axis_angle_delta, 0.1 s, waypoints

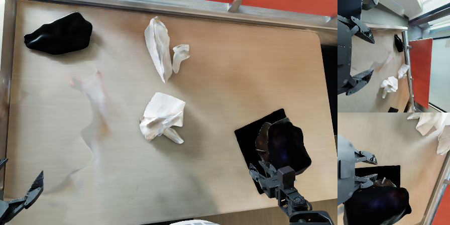R 205 -399 76, 53 -5 -85, 23 -95 20, 37. L 273 434 230, 75 -35 -57, -40 -92 4, 92. Camera 306 194 919, 15 -24 -96, -4 -97 24

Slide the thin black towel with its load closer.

right position: 0.0 -0.1 -0.9; rotation: 0.23 -0.97 -0.04 0.4; gripper: 3.7
